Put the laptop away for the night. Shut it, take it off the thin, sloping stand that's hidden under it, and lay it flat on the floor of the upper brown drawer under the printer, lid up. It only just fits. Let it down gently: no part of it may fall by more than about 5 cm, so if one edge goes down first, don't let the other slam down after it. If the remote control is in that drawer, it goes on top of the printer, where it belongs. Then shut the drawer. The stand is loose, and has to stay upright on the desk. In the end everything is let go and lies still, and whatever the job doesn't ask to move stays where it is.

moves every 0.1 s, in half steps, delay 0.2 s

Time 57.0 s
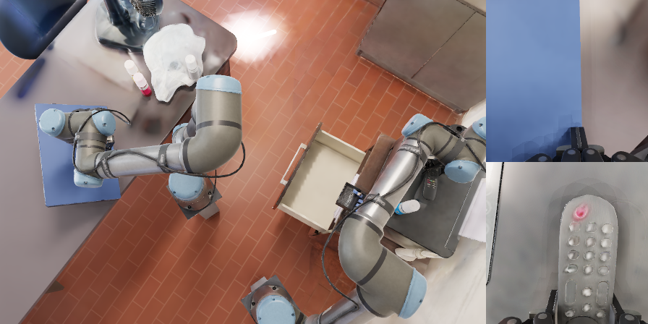C577 R667821318496599483597500477044 L383829342517598503596483521000

R501512499
R501510499
R501508499
R501510499
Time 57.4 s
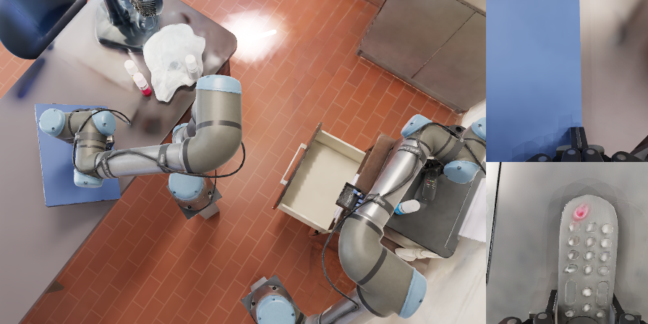C577 R667823318496598483597500477044 L383829342517598503596483521000

R501512499
R503510500
R501510499
R501510499
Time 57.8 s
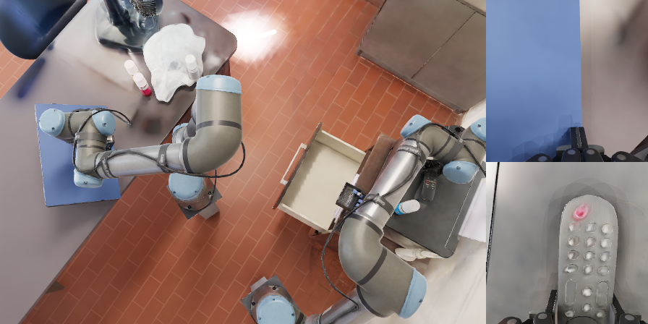C577 R667823318496599483597500477044 L383829342517598503596483521000

R501508499
R503504500500500500526
R501504499500500500527
R501504499500500500526
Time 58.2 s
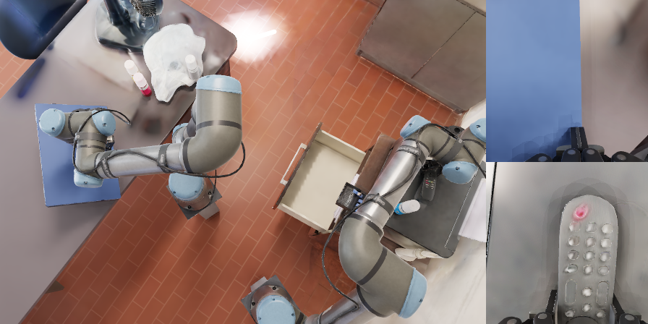C577 R667824318496598483597500477044 L383829342517598503596483521000

R500504500500500500521
R500502500500500500508
hold
hold
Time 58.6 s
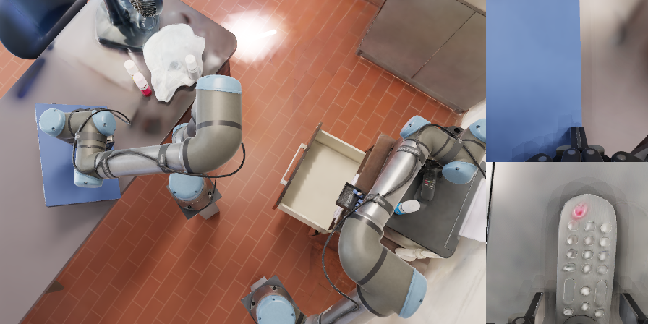C577 R667825318496598483597500477070 L383829342517598503596483521000

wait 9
R502454507
R504410514
R504374514
R499376507
R484380485
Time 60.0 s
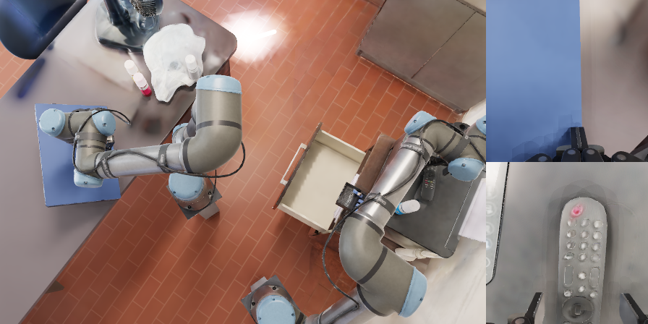C577 R667812319496598483597500477071 L383829342517598503596483521000

R471386469
R450400448
R441404437
R431416428500500500507
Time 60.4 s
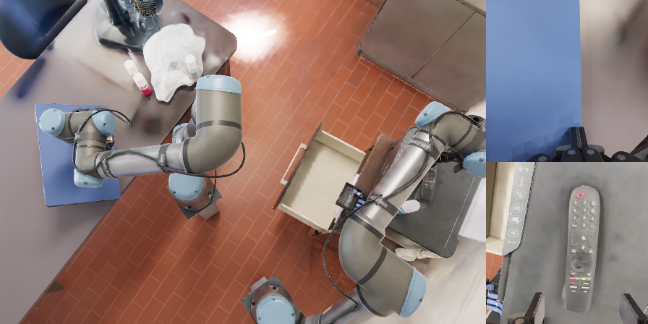C577 R663793315496598483597500477071 L383829342517598503596483521000

R430420425500500500507
R430420425500500500509
R430420425
R432420426500500500505
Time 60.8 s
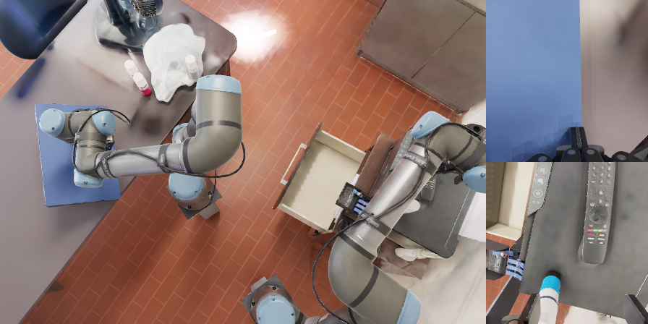C577 R651779301496598483597500477078 L383829342517598503596483521000

R432422426
R430420425500500500506
R430422425
R430422425503500500505
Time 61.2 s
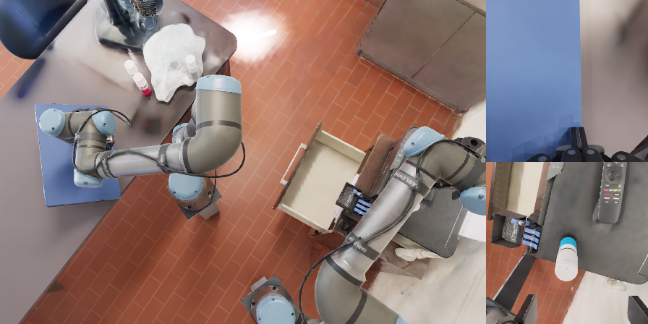C577 R639765288496598482597500477083 L383829342517598503596483521000

R430422425
R455448452
R479476479
hold
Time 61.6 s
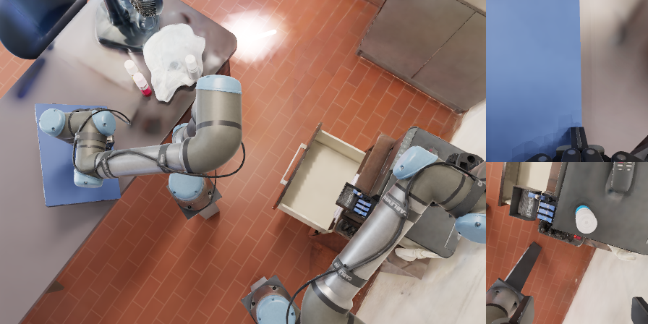C577 R628752275496599483597500477088 L383829342517598503596483521000

hold
L490460496501500496514
L477422493501500493500
L445402486503500484513
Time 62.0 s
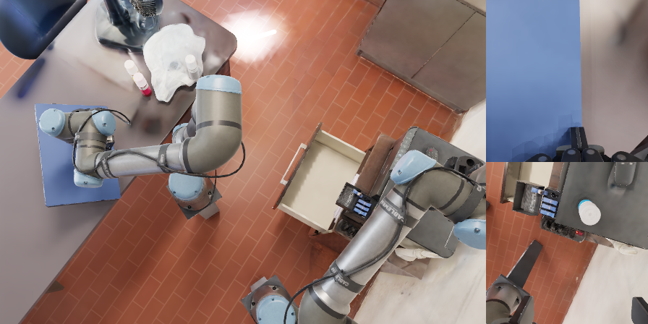C577 R628752275496598483597500477088 L383828342518598503596482521000

L427418480506500478500
L409428475507500471510
L411428474507500471510
L409428475507500471521
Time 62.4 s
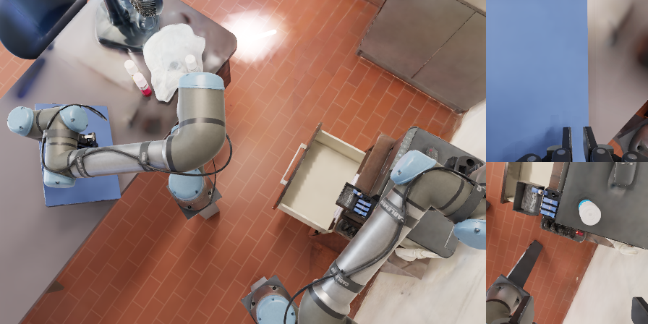C577 R628752275496599483597500477088 L371812339529595506593470521014

L411430474507500471511
L409430475507500471521
L409430475507500471511
L408430474507500471521
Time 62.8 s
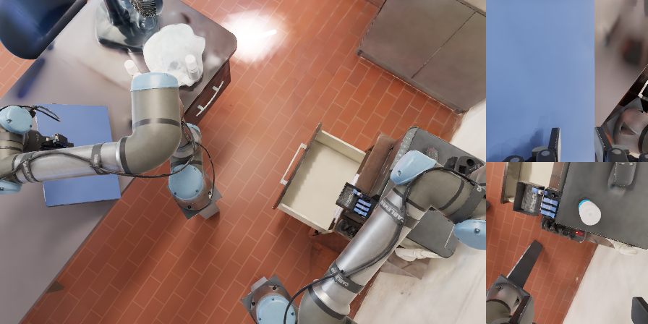C577 R628752275496599483597500477088 L355799334546588510586453519034

L408430474507500471513
L441456482505500483510
L474484493501500493500
hold
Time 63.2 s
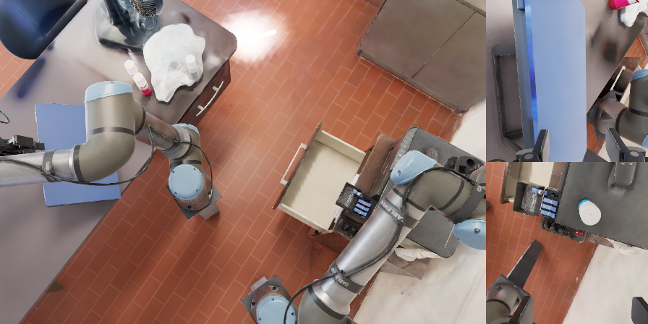C577 R628752275496599483597500477088 L339786330560579513577438517055

hold
hold
L495510503501500496500
L490520505504500490500
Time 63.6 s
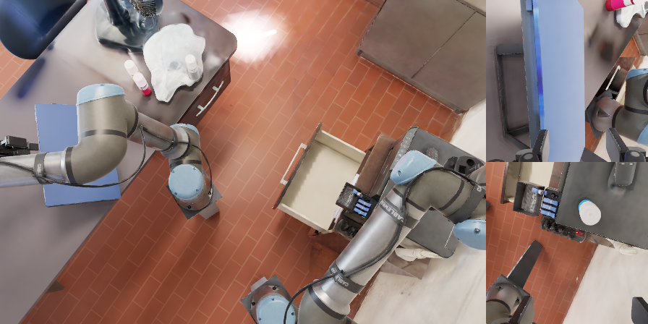C577 R628752275496599483597500477088 L339787330560579513577438517055

L486528506505500486500
L486530506505500486500
L485530505504500487500
L488530505504500487500
L493530505502500486500
